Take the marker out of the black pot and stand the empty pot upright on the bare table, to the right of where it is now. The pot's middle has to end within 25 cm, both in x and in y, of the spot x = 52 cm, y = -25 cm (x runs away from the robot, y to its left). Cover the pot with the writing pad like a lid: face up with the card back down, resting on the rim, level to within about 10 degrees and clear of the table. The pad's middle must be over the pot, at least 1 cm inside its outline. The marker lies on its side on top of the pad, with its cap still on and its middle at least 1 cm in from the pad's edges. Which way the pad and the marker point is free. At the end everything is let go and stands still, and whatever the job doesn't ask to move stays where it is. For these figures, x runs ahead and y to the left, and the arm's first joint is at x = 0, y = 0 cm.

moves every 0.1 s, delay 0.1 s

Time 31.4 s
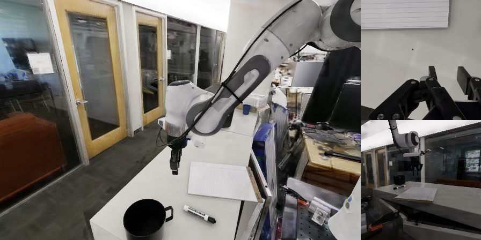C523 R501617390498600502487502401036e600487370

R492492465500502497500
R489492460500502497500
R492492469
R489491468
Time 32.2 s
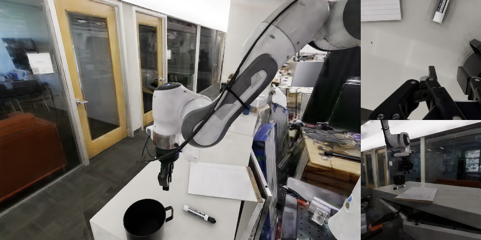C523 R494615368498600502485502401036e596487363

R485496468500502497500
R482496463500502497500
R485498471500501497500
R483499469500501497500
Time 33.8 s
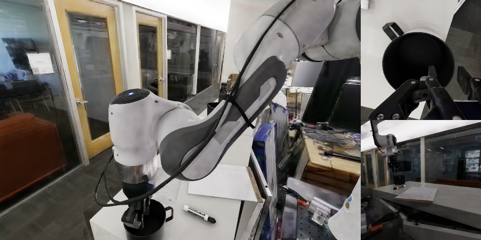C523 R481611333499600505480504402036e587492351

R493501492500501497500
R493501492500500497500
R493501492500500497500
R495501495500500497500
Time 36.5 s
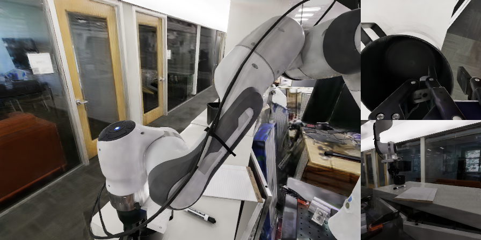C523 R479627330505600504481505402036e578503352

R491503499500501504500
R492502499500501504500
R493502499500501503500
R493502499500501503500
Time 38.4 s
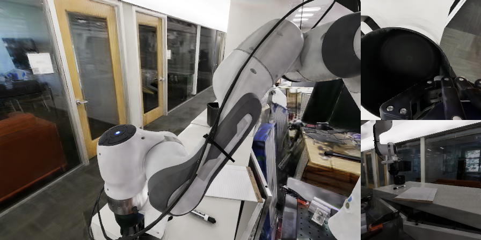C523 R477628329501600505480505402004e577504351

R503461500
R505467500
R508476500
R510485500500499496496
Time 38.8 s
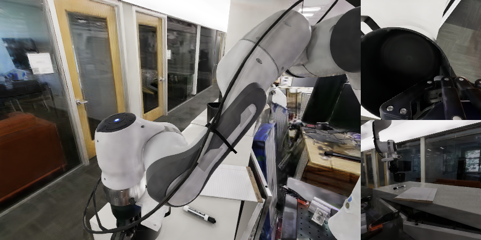C523 R474621329498600505478504402004e579501350

R511491501500498496496
R510492501500498496496
R510492501500498496496
R507491501500498497496
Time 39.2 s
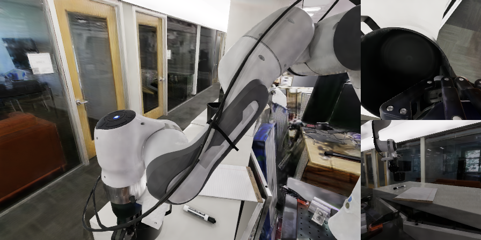C523 R476620329499600505478505402004e580500350

R505492501
R502495501
hold
hold
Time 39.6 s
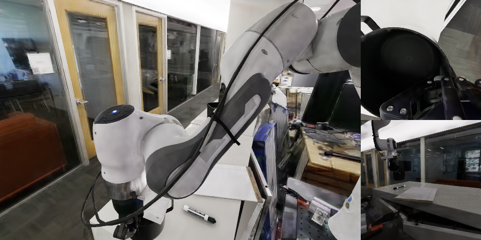C523 R477618329501600505480505402004e581499350

R500502500
R500502499
hold
hold
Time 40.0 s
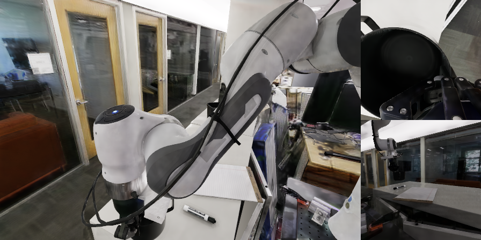C523 R478618330502600505480505402004e581499351

R498501500
R498501500
R498501500
R498501500
R502501510
R507501520500501501496
R512501533
R517499542
R518498543500501502496
R520497544
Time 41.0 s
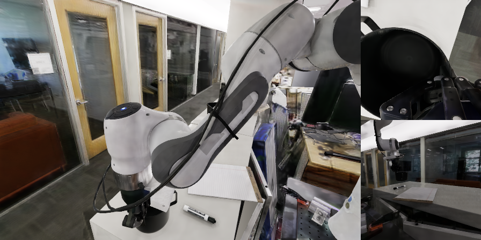C523 R480619339503600505479506402004e582497354

R521496543500501502496
R521496543
R516497531
R515497531
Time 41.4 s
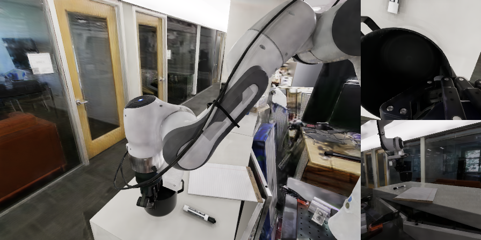C523 R486619352503600505477505403004e587494358

R516497533500500502496
R518497539
R513497531
R514497533501501502496
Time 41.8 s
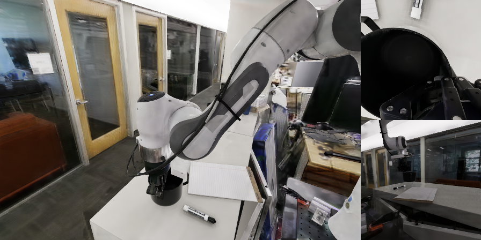C523 R490619362503600504477505403004e590492361

R515497534
R517497538
R513497530
R513497532
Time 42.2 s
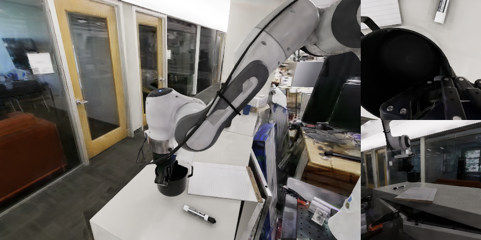C523 R495619373504600504476505403004e593490364

R514497534500501503496
R516497539
R512497531
R513497533
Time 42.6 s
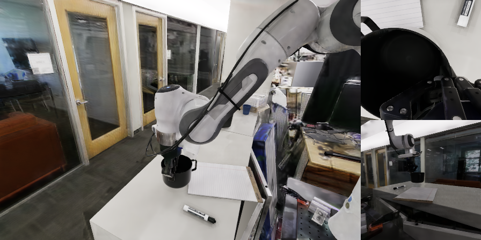C523 R499619383503600504475505403004e596489366

R513497534
R515497539501500502496
R511497530
R512497532
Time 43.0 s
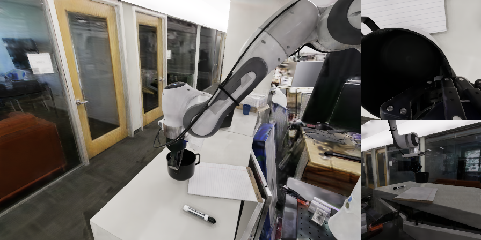C523 R503619394503600504474505404004e598488369

R513498534
R515497540501501502496
R511497531
R511497533
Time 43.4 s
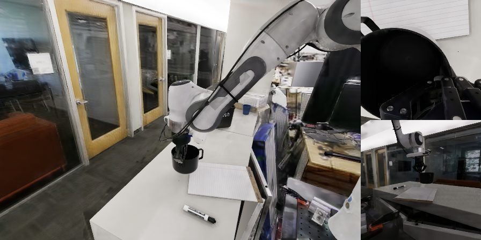C523 R508619404504600504473505404004e600488372

R511497534
R513497540
R509497532
R509497535501500503496
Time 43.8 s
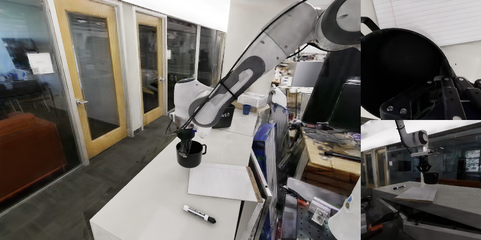C523 R513619414504600504472505404004e602488374

R509497537
R510497542501501502496
R506497534
R505498536
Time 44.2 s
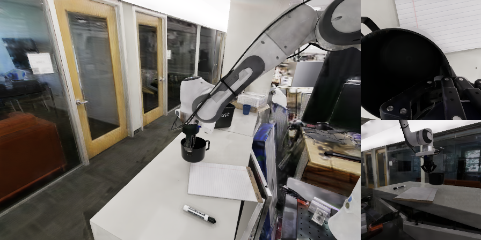C523 R518619425503600504471505404004e604488377

R505499538
R508500544
R504501536
R505503539500501501496
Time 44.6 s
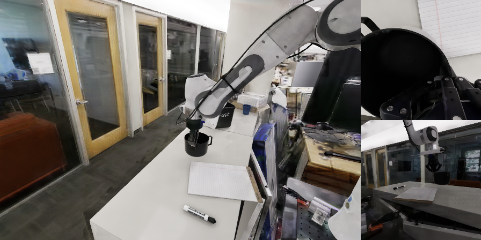C523 R522617435503600505471505405004e606488379

R504505538
R504505539
R502505532
R499512524
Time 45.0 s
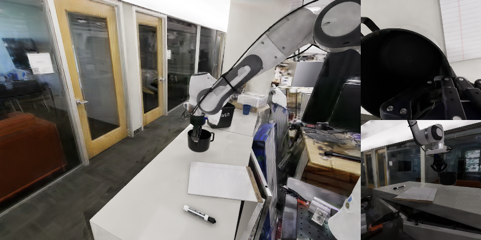C523 R526617444502600505470505405004e607489382

R496518516
R494521512
R493521511
R492516512
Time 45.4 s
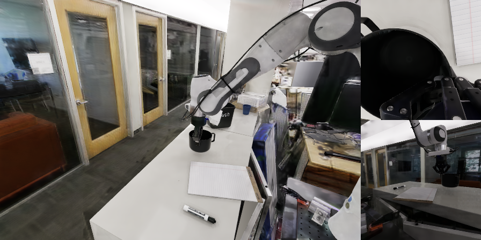C523 R528621447503600504469504405004e607491385

R491513512
R490512512
R490512511
R491513511
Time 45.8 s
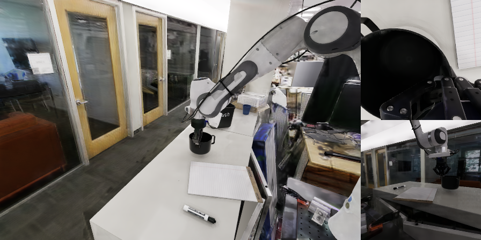C523 R528624447503600502469503405004e606493386

R491514511503499502496
R491513511503499501496
R491510511
R492507511
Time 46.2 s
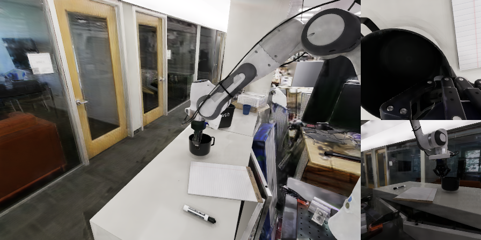C523 R528626447503600502469503405004e605494387

R491505511503499501496
R491505511503499501496
R491505511503499501496
R493505509
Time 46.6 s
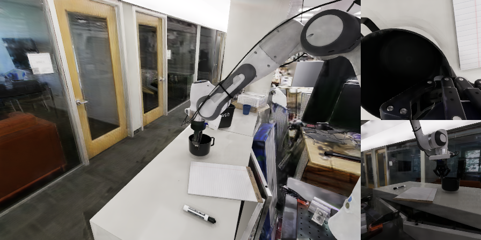C523 R527627448502600503469503405004e605495388

R495504506
R497502504
R498500502
hold
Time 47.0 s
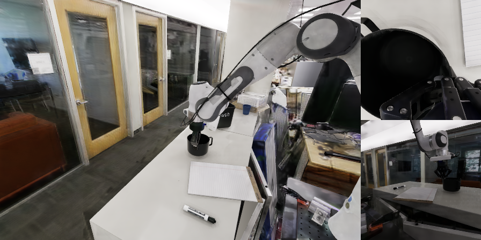C523 R525628450502600504470505405004e603496388

hold
R502499499
R502499498
R502499498
R502499498
R502499498
R502499498
R502499498
R502499498500501500533
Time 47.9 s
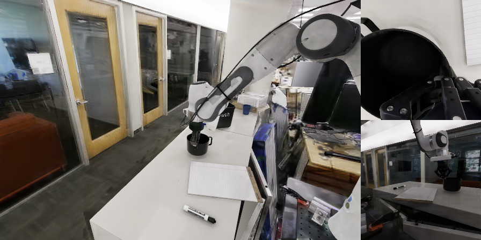C523 R525628451501600505470505405004e603497388

R502499498500500500533
R502499498500500500530
R502499498500500500521
R502499498500500500511
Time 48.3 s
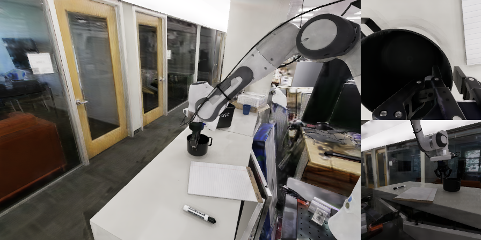C523 R525628451501600505470505405030e603497388

R502500498
R502500498
hold
hold
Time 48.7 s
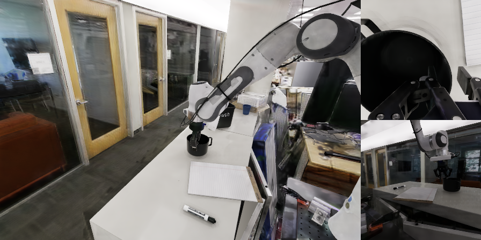C523 R525628450502600505470505405037e603496388

hold
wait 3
R499489501
R499478501
R501458499
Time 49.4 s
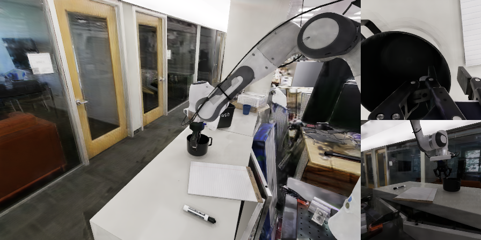C523 R525627450501600505470505405037e604495387

R503441496
R515441478503500497516
R526446461507500495516
R534468449510500493513
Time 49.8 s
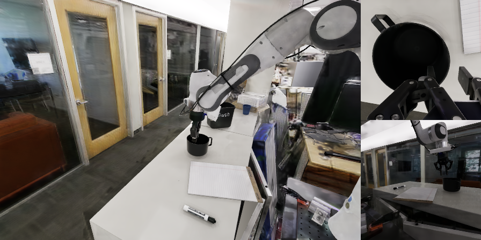C523 R525613451500600510469510405044e608489382

R538485445511500492500
R538497448512500494500
R528501465509500497500
R528502469509500497500
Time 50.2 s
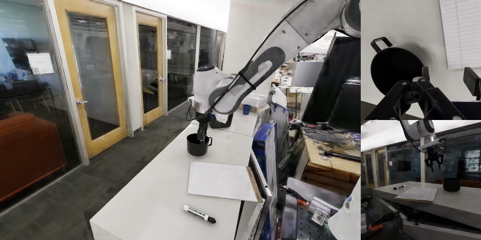C523 R534607436507597521471522407053e614480370

R527501470510501497500
R528501466512501496500
R520500472509500498500
R521499471510500498500
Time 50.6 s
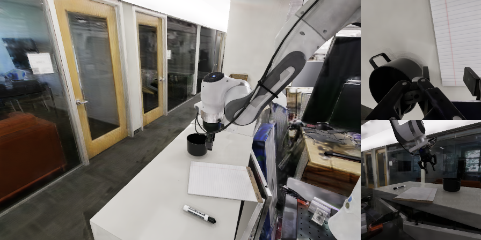C523 R542609427511594531472533410053e617476363

R523498471511500497500
R526499467513500496500
R520498474509500497500
R522496473510501496500
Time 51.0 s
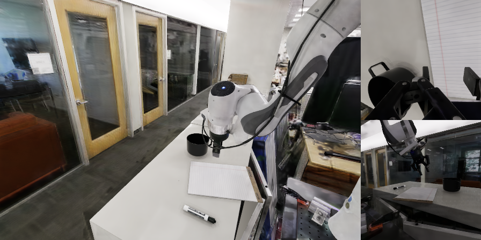C523 R548611417513590541473543414053e621474357

R524494473512501495500
R527495469514501494500
R521494476512501495500
R521493475512501495500
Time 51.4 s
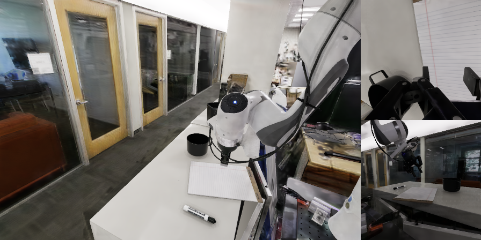C523 R555612407515586549474552418053e623472352

R523493475513501495500
R526494471515501494500
R519493478512500496500
R519493476513500496500
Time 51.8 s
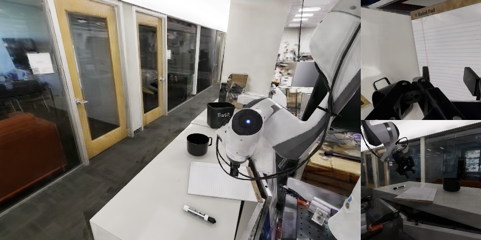C523 R562613398519579558476561424053e625471347

R520492476514500495500
R523493471516500495500
R516493478513500496500
R516495476512500496500
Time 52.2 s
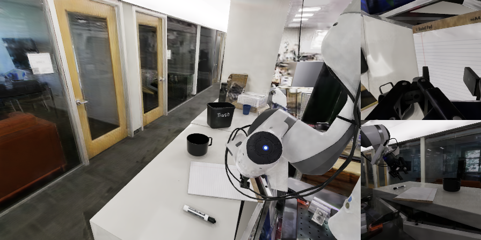C523 R569614389521572567478570432053e625471343

R518498474513501495500
R522501468514501494500
R516502473510501495500
R512515475508501495500
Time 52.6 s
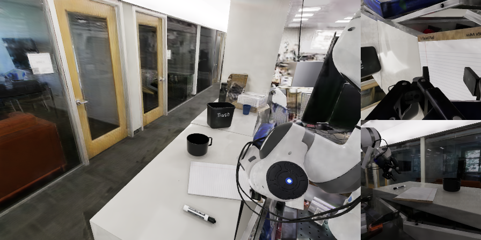C523 R575614382522562575481578441053e624471341

R511525479507502495500
R508526483506503495500
R502532488505502496500
R495532492503502496500
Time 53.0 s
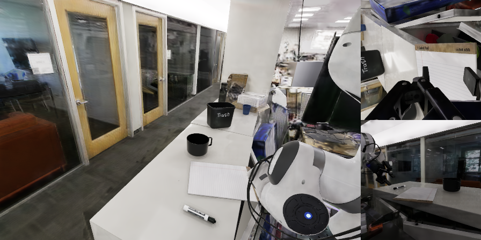C523 R581619376523558579482582445053e616474342

R491531495503502497500
R490528497502502497500
R490521499502502497500
R490517500502501497500
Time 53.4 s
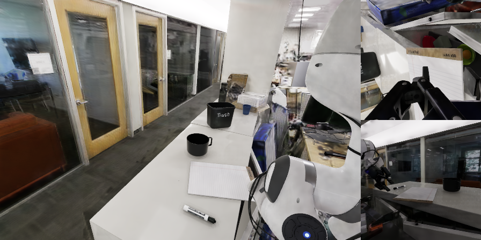C523 R582627375524557579482582446053e605478345

R490514500503501497500
R490513500503501498500
R490513500503501498500
R490512500502500498500
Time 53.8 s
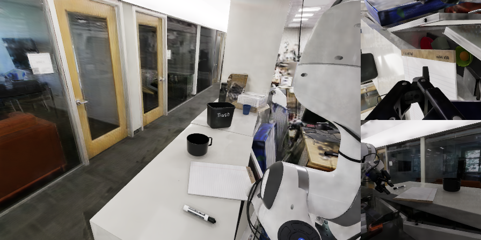C523 R581631374524557579482582446053e600482347

R490512501502500498500
R491511501502500498500
R491508501502501498500
R491506500502501498500
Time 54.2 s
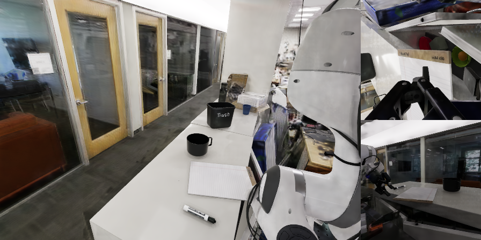C523 R581634374524557579482582446053e597484348

R490504500502501498500
R490503500503500498500
R491502501503500498500
R491502501503500498500
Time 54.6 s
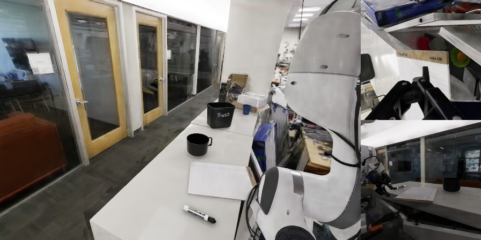C523 R581635374524557579482582446053e596485348

R492502501
R495502500
R498502500
hold
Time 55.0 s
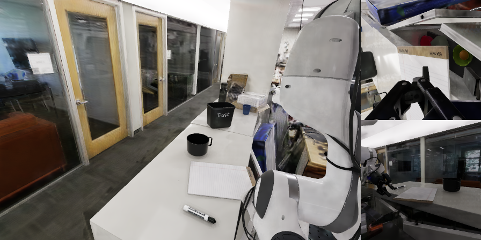C523 R579635375525555580483584448053e593486349

hold
R501498500
R501497500
R501497500
R501497500
R501497500
R501497500
R501497500
R503501506
R505505513
R508509520
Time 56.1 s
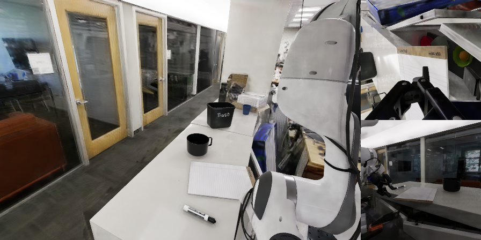C523 R579636375526554580483584448053e592487349

R509514525
R511518525498500500500
R512522522497501501500
R511524517496502501500
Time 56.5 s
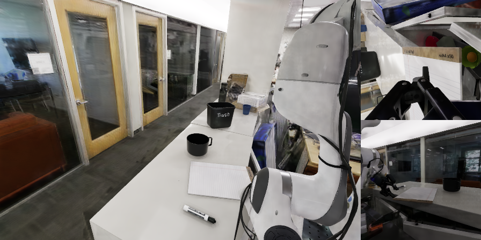C523 R581636383526552582485586451053e592488351

R510524513496502502500
R507521507496501502500
R505518502496501502500
R503515499496501502500
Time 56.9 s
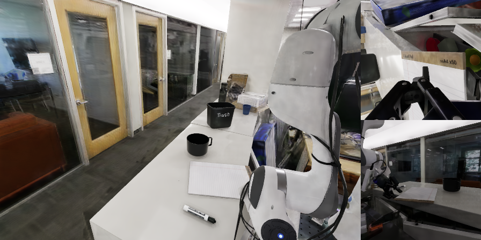C523 R583639387527552581485586451053e590489353

R502514498496501502500
R502513498496501502500
R502513498496501502500
R502511499497501501500
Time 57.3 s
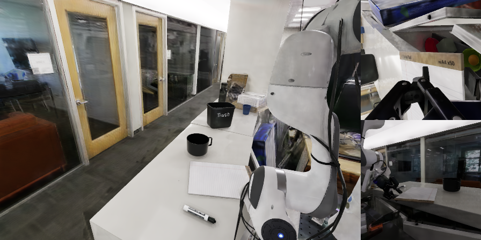C523 R583640387526553581484585450053e590490354

R502508499
R501504499499500500460
R499501499500500500460
R498499499500499500460
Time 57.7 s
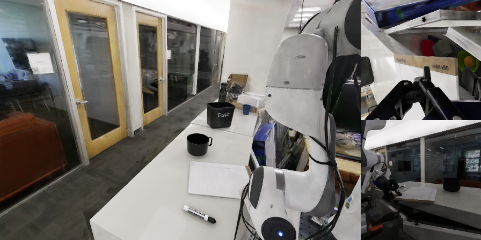C523 R584642387527555579483584448044e589491355

R498498499500499500461
R498487500505500499471
R498476500510500497478
R498462500517500495478
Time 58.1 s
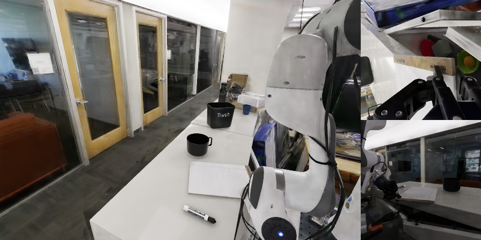C523 R584642387527554580483584449021e589491355

R498453498521500493480
R499447496523500491483
R500445496524500491487
R500444495525500490490
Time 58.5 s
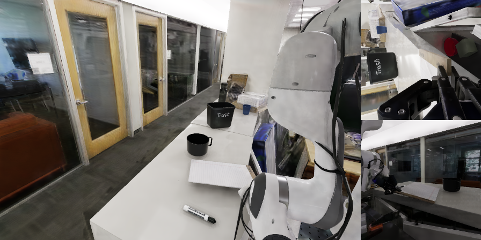C523 R583630388528536589488593466009e588491350

R501443495526501489493
R501446496525501490494
R500449496524501490494
R500462497517502493494
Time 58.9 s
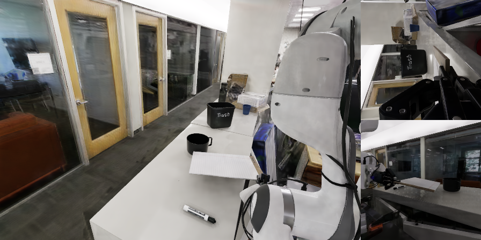C523 R583617388529514595495599487007e586492345

R500473497512502495494
R501480498508502497494
R501482498507502497494
R501483498507502498494
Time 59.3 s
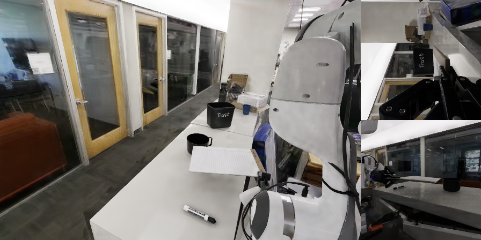C523 R583614388529506595498600494007e584494343

R501483498506502498494
R500486497505502498494
R500490498503501498494
R500494499
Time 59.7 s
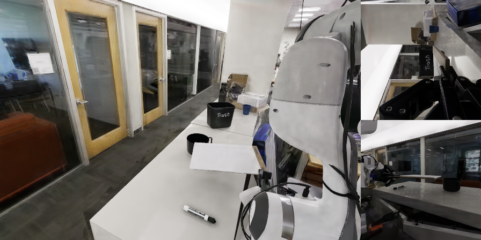C523 R583610387531501595499600499007e584494342

R500498500
hold
hold
hold
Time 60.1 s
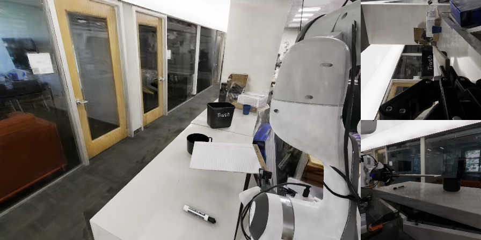C523 R583609387531500595501600500007e584494341

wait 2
R496501510
R491501520500500501494
R485501533
R480502542
R480504544500500502494
